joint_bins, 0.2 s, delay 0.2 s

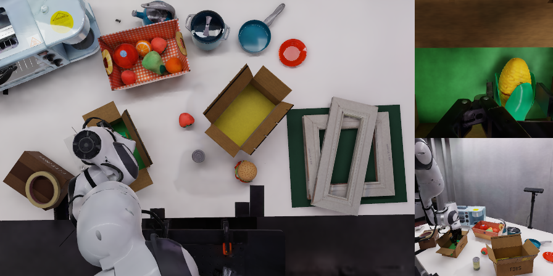R joints 19 32 7 -127 -12 165 100, 493 263 37, 7 5 -100, 89 45 9, 54. Camera 441 -23 1165, 6 -2 -100, 0 -100 2

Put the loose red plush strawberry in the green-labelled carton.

125 117 132 124 130 121 126 174
